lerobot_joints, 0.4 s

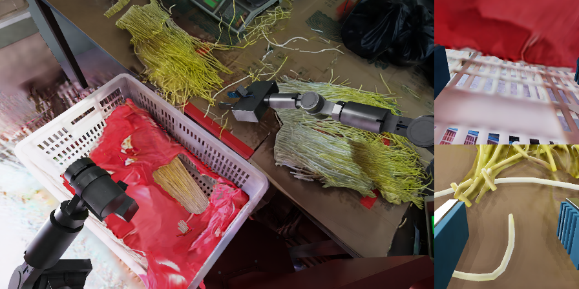R joints -2 97 120 38 14 12 -59, 640 -8 29, 56 50 -66, 67 -75 0, 51. L joints -134 -57 128 -116 -61 124 -13, 366 390 2, -1 0 -100, -69 -72 1, 74. Camera 172 258 760, 38 -23 -89, -26 -96 13
{"right_j1.pos": -2.0, "right_j2.pos": 97.2, "right_j3.pos": 120.1, "right_j4.pos": 38.4, "right_j5.pos": 14.1, "right_j6.pos": 12.0, "right_j7.pos": -59.1, "right_grip.pos": 69, "left_j1.pos": -133.9, "left_j2.pos": -57.4, "left_j3.pos": 127.8, "left_j4.pos": -116.1, "left_j5.pos": -61.3, "left_j6.pos": 123.6, "left_j7.pos": -13.1, "left_grip.pos": 100}

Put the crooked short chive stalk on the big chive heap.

{"right_j1.pos": -2.8, "right_j2.pos": 97.9, "right_j3.pos": 119.7, "right_j4.pos": 36.3, "right_j5.pos": 14.3, "right_j6.pos": 12.9, "right_j7.pos": -58.8, "right_grip.pos": 33, "left_j1.pos": -133.8, "left_j2.pos": -57.1, "left_j3.pos": 127.6, "left_j4.pos": -116.2, "left_j5.pos": -61.4, "left_j6.pos": 123.6, "left_j7.pos": -12.8, "left_grip.pos": 100}
